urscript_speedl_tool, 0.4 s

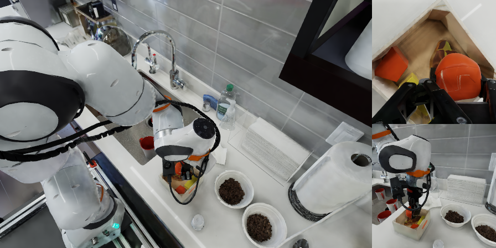R -17 815 385, -21 97 8, -9 -10 99, 50. Camera 1047, 0 79 61, 100 0 0

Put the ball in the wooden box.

speedl(in_tool([-0.006, -0.003, 0.028, 0.00, 0.00, 0.00]), a=5)
rq_move(225)
